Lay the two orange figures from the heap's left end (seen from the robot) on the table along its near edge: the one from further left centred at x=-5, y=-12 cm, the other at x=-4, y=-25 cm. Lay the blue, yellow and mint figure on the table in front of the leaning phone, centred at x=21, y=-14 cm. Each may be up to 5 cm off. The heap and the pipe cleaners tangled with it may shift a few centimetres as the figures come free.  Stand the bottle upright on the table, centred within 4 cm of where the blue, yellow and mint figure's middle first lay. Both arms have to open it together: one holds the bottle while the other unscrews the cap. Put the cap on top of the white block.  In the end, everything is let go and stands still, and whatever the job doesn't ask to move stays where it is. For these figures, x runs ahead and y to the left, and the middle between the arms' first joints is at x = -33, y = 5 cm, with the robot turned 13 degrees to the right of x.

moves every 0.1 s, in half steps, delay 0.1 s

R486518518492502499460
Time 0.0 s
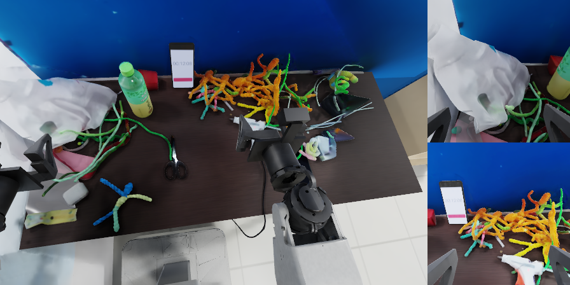C569 R540600302487534593599503513089e553593145 L420605285489537592599497513089e446591128

R473540541484502496460
R468534547486502498460
R472528551486502498468
R470534551484502496485e490522569
R467544555482504496500e491520575
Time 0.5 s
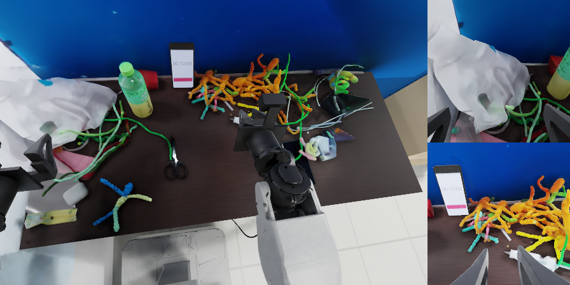C569 R533609310490549587599502510023e549597155 L420605285489537592599497513089e446591128

R473528543488502499500
R479524544488502497500
R475536545484502496500
R465546554480502498500
R471524545490502499500e491508561
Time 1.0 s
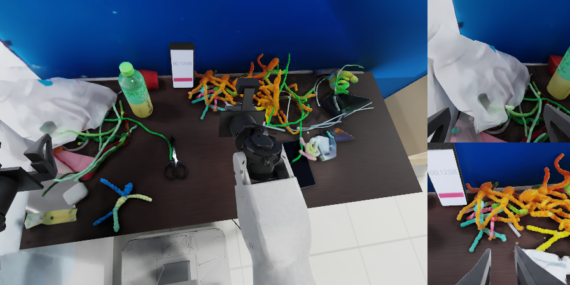C569 R525621320492562578600502509023e545600170 L420605285489537592599497513089e446591128

R473522545490502499500e495506560
R472536547484502496500
R474548551481504494500
R473522545488502499500
R474514537492502501500e498500554
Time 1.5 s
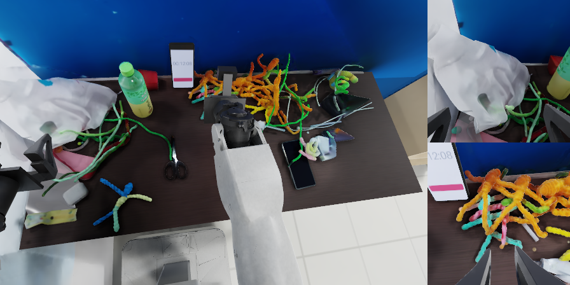C569 R518629329495572570600501507023e540601184 L420605285489537592599497513089e446591128

R480518534492502499500e508500551
R487526529490500497500
R495520528493500495500
R495510524494502497500
R491506521
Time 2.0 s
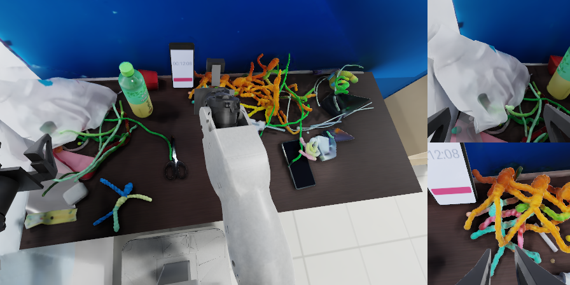C569 R514633334496577564600501506023e539601193 L420605285489537592599497513089e446591128

R490508517496502500500e519498528
R494510515e529500528
R500506518498498498500
R508506519498502496500
R504504515
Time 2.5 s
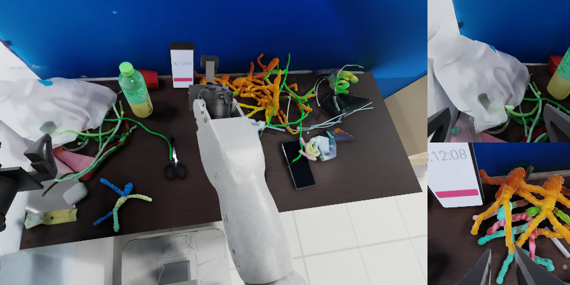C569 R511636337496579562600501506023e540600198 L420605285489537592599497513089e446591128

R503502508e518500516
R501500506e521500512
R505498509
R509498509
R507498507
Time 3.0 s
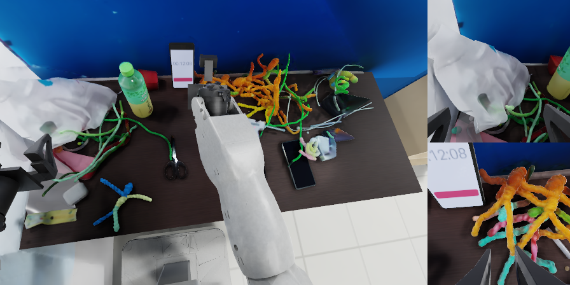C569 R511636337496579561600501505023e542600199 L420605285489537592599497513089e446591128

R504498504
hold
hold
hold
hold
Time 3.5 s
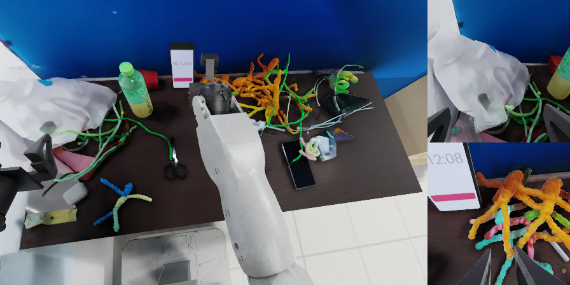C569 R511636338497579561600500505023e542600201 L420605285489537592599497513089e446591128

hold
R503518510
R504530521
R506534521
R502524518e527496525
R498520514e531496524
R505514513
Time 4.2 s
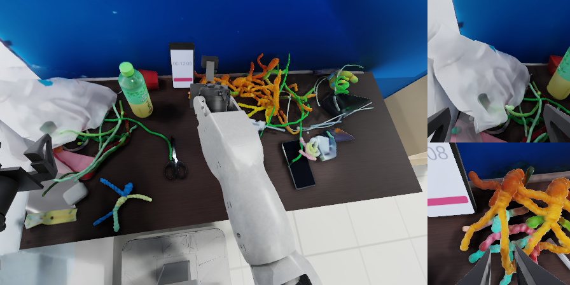C569 R510643341495579561600501506023e545600204 L420605285489537592599497513089e446591128

R511512511
R505512509
R501512508
R501512510e522496517
R499508508e526496517
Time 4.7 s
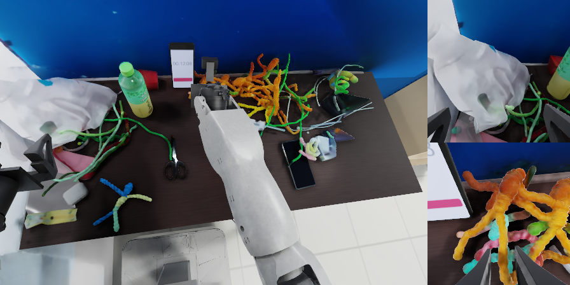C569 R512646344497579561600501504023e547599207 L420605285489537592599497513089e446591128

R505502505
R506500503
hold
hold
hold
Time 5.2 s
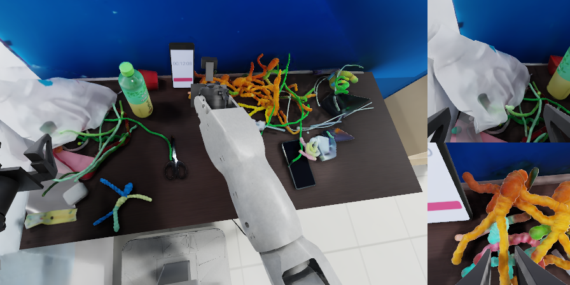C569 R512646344497579561600500505023e550599209 L420605285489537592599497513089e446591128

hold
R498500500500500500476
R500500500500500500476
R500500500500500502489
R498500498498500502494
R500500500500500500495
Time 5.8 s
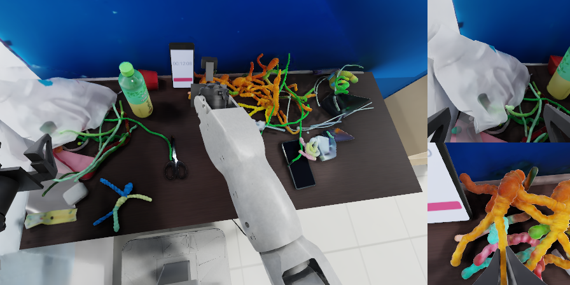C569 R512646344497579561600500505005e550599209 L420605285489537592599497513089e446591128

R500500500500498500495
hold
R507480495
R511462491
R519444476
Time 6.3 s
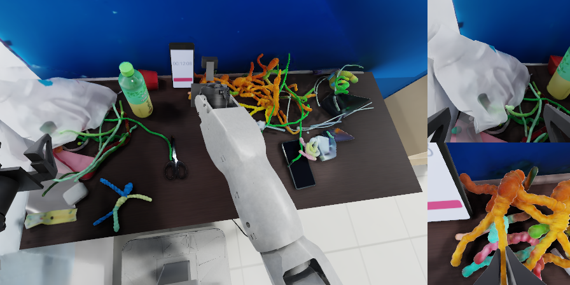C569 R513643344496579561600500506005e552599207 L420605285489537592599497513089e446591128

R525440459
R526450447e545504459
R525458442e553502460
R522476468
R512494487
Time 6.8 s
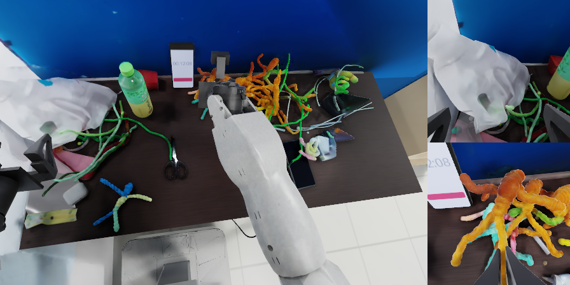C569 R519630334496579561600501506005e558600201 L420605285489537592599497513089e446591128

R500504496
hold
hold
R498504470498494500496
R495508439496488502496
R499510443496490502496
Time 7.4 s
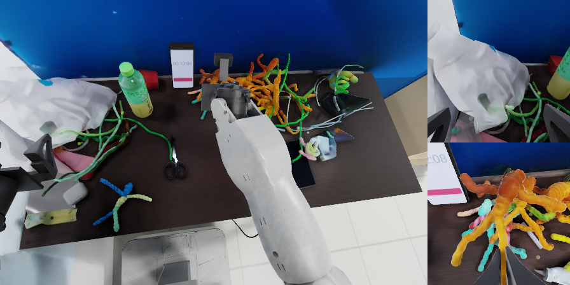C569 R518629330494579561600501509005e562599198 L420605285489537592599497513089e446591128

R503518438496490502496e572490468
R500514432496488502496e584484470
R503506426498484500496
R511510423496486500496
R503514420496486502496
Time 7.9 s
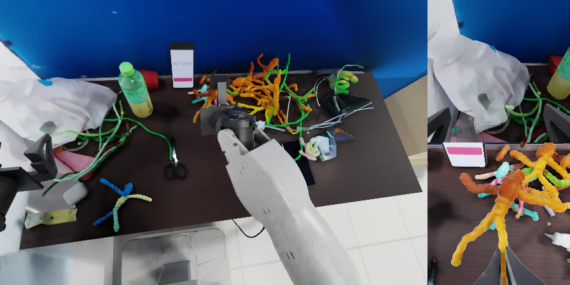C569 R517631314486581557598504519005e578597189 L420605285489537592599497513089e446591128

R499514419496484502496e592468474
R495512419496484502496e602460486
R505508422496484500496e602456490
R513504427498484500496
R509510423496484500496
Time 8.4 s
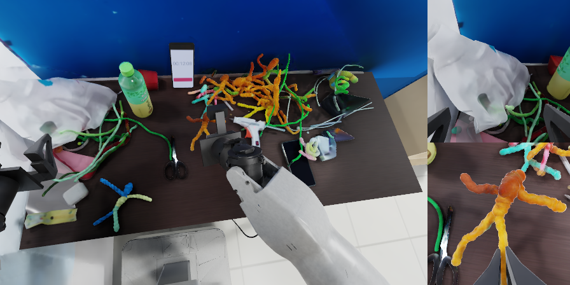C569 R516633296477582553595506531005e595590183 L420605285489537592599497513089e446591128

R500514417494484501496
R494512417494484501496e575452495
R497510421496486502496e580446505
R507506426498484500496e578444505
R512502433498486500496
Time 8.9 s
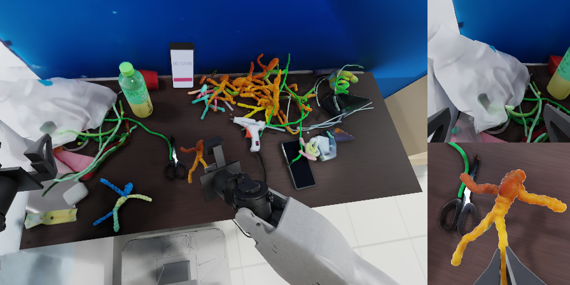C569 R514637276468584545590511543005e610580178 L420605285489537592599497513089e446591128

R502514428496486502496
R497526419496486502496
R497526425496486502496e541464497
R503516454498492500496e533470510
R506520483
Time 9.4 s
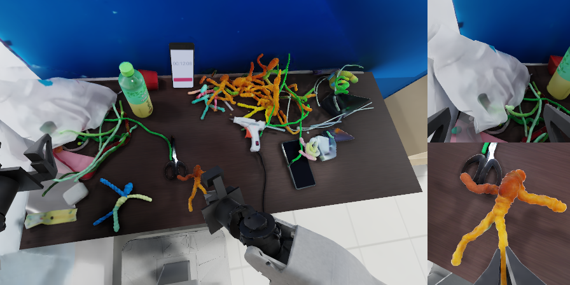C569 R514642258463585538584513552005e619573176 L420605285489537592599497513089e446591128

R504522500
R499526494500498502496
R497528488
R497522492
R499518494
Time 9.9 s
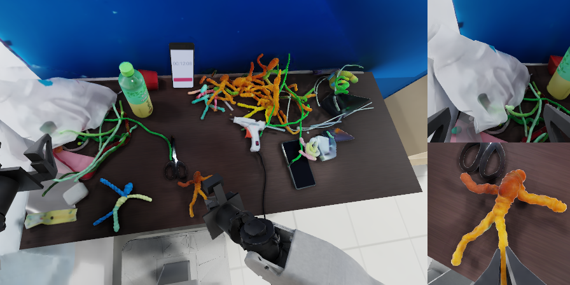C569 R514646258462584539584513553005e621571177 L420605285489537592599497513089e446591128

R497516492
R497514492
R497514494
R495514493
R495508495
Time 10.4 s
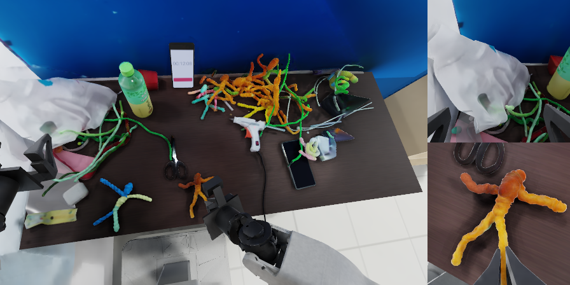C569 R514650257462584539584513553005e621572177 L420605285489537592599497513089e446591128

R496502498
hold
hold
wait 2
R500466502500500500524
R500430504500500500524
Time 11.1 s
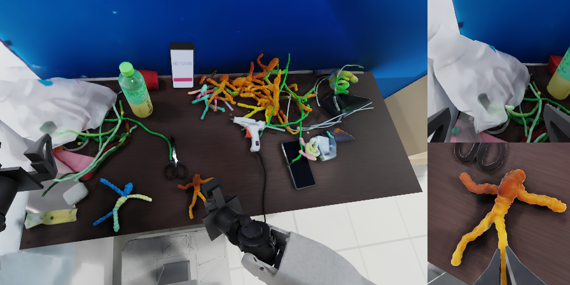C569 R514649256462584539584513553009e621572177 L420605285489537592599497513089e446591128

R505436529502502500518
R518462556504502496500
R526484569503504494500
R525486577504506496500
R521490579504506496500
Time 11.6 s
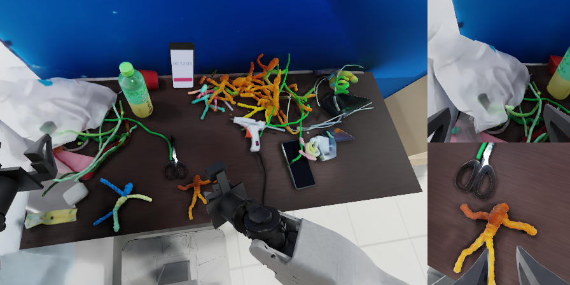C569 R517638268464583542585511551026e621571181 L420605285489537592599497513089e446591128

R521496575502506496500e498502548
R511496548e505496541
R514492556504504498500
R523496565504504496500
R524500573502504496500
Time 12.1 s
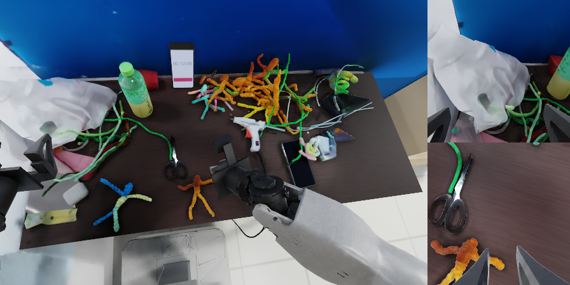C569 R520638282467583545587509548026e620572190 L420605285489537592599497513089e446591128

R514496552
R512492554504504500500e500496538
R515496560502506498500e499494544
R519496575502506496500
R523490561504504496500
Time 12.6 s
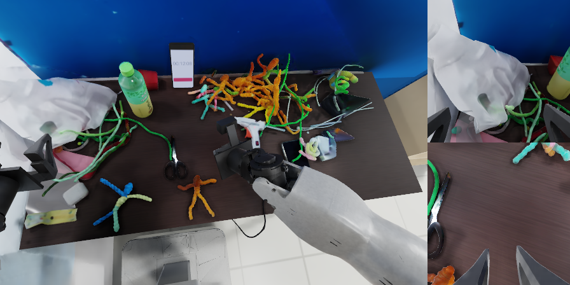C569 R524638296470583547589507545026e619573198 L420605285489537592599497513089e446591128

R517490558504504498500
R513496558502504498500
R516498570502504498500e490496547
R512494552e501490540
R513486558504504498500
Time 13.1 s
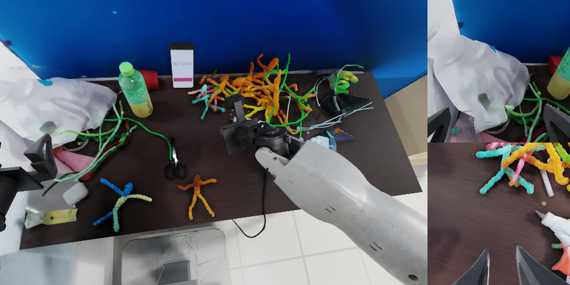C569 R527637311472582550590504543026e616573206 L420605285489537592599497513089e446591128

R523492565504506496500
R522498569502506498500
R510496552e496492536
R507494541502502498500e498488534
R510492539
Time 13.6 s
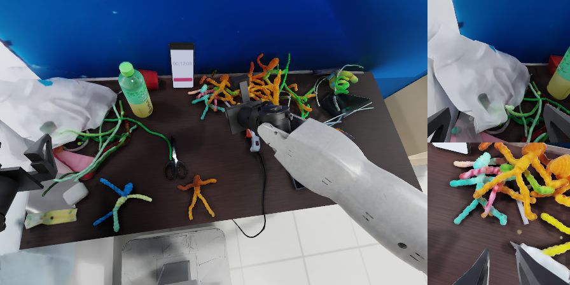C569 R530636323475581553592502540026e615572214 L420605285489537592599497513089e446591128

R515492540504504498500
R514498534
R507498525
R504496521e501488522
R504496519e505486523
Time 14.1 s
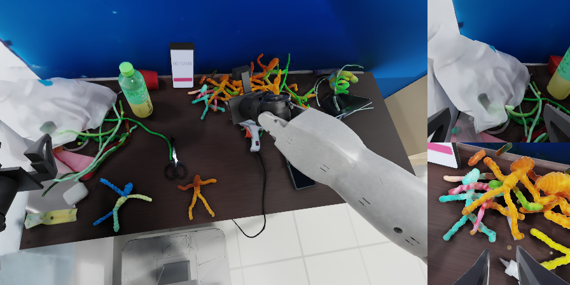C569 R532636330476580555592501539026e614571218 L420605285489537592599497513089e446591128

R508494519500502498500
R516494522
R512498519
R507498513
R505498507e507490511
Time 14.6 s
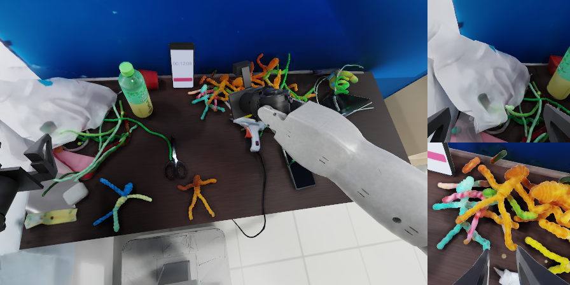C569 R534636334477581555593500538026e614570222 L420605285489537592599497513089e446591128

Re507490507
R502496502
R508496503
R508498503
R506500501
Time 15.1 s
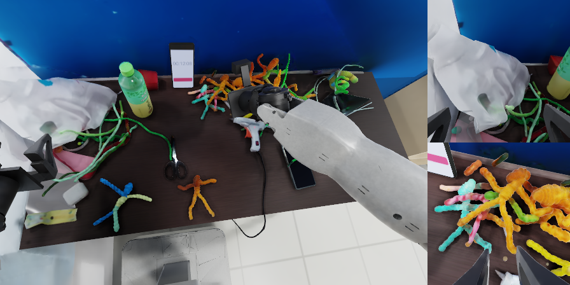C569 R533635334477581555592501538026e614570223 L420605285489537592599497513089e446591128

hold
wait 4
R499516512
R498528520502502500500
R495530524
R484524516
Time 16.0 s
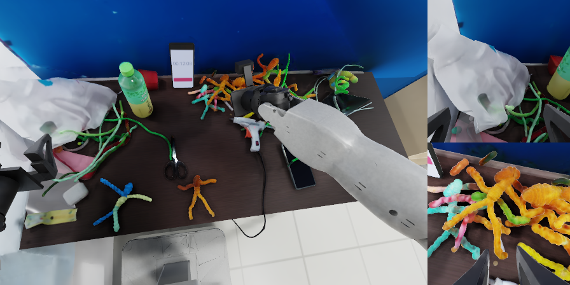C569 R536640337479581555593500536026e613570224 L420605285489537592599497513089e446591128

R484518512
R488510513
R492510513
R493512511
R489512509
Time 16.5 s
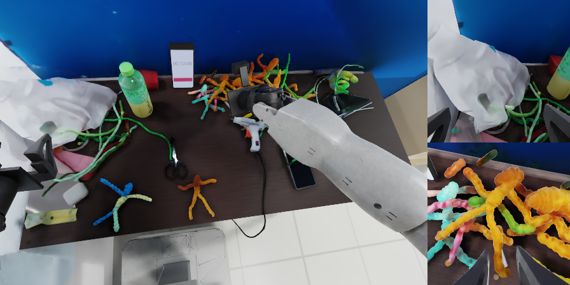C569 R534643339478580555593500536026e610572226 L420605285489537592599497513089e446591128

R487510509e492498515
R489508507e496496514
R495498507
R497496506
R496496504
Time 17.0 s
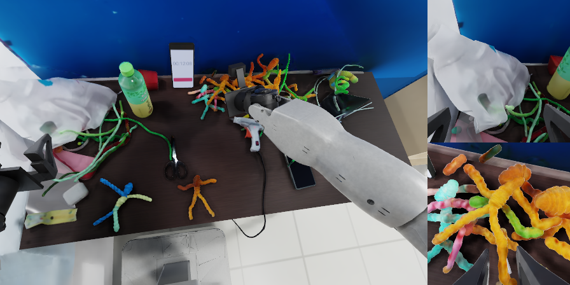C569 R533645340478580555593500537026e609571227 L420605285489537592599497513089e446591128

R496498502
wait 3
R500498502500500500473
R500498502500500500473
R500500500500500500486
R500500500500500500494
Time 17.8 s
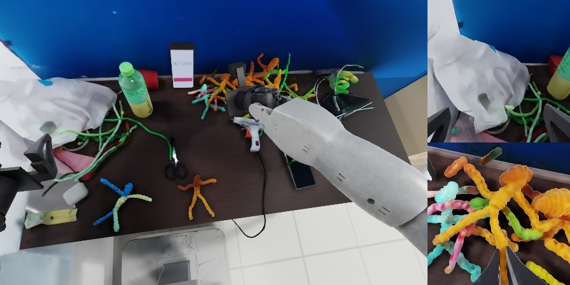C569 R532645340478580555593500537005e609571228 L420605285489537592599497513089e446591128

R500500500500500500495
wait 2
R498494500494502515496
R496488502488504531496
R490490503491512525496
R490496503496518514496
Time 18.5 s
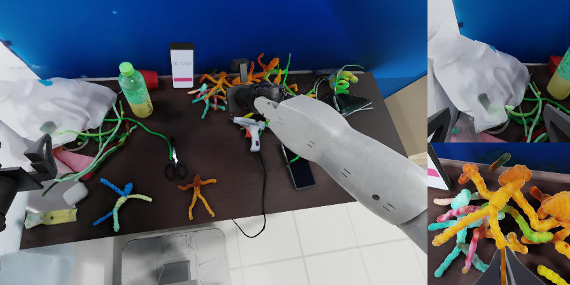C569 R531642342468579552593516533004e608572227 L420605285489537592599497513089e446591128

R478496495497520508496
R469492492498518504496
R469472486500508500496
R476458483500502498496
R491438473503492488496
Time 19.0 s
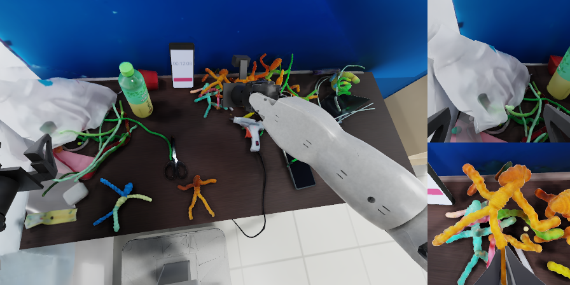C569 R526637340473579555596518521004e606574225 L420605285489537592599497513089e446591128

R506426464507484479496
R511452475504488484496
R511484493501496494496
R506506499
R502506496
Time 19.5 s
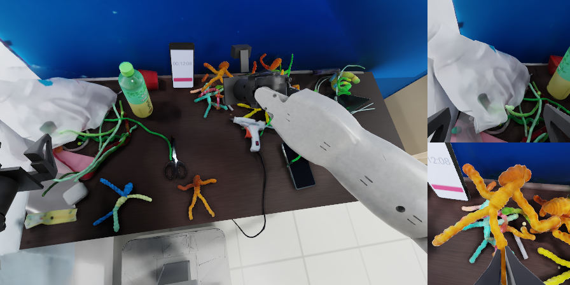C569 R527627337476580556595510528004e611571224 L420605285489537592599497513089e446591128

R500504496
R500504496
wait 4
R505504470500498498496
R511508443500494496496
R515512437498494496496
R522516436498494496496
R520512436500494498496
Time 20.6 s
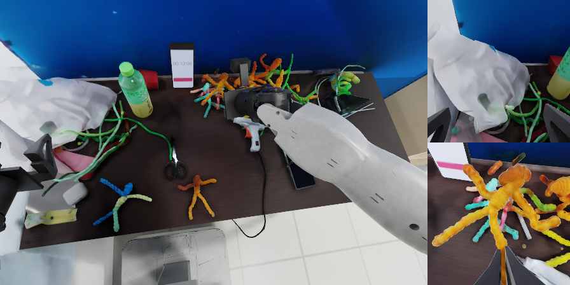C569 R528629325475581553594508532004e616569219 L420605285489537592599497513089e446591128

R522510428500494496496
R514510445
R514512445498494498496
R515508439500494498496
R520508428500494496496
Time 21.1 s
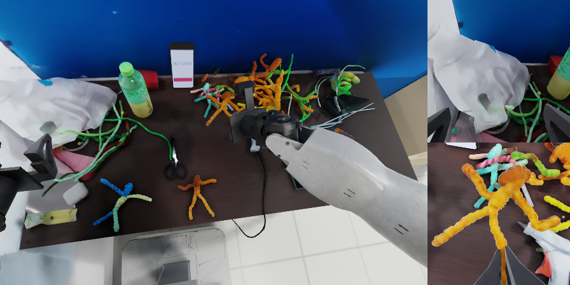C569 R531631311474581553593506537004e624564211 L420605285489537592599497513089e446591128

R518512446498496496496
R516514446498494496496
R517508442500494496496
R520506430500494496496
R516508448
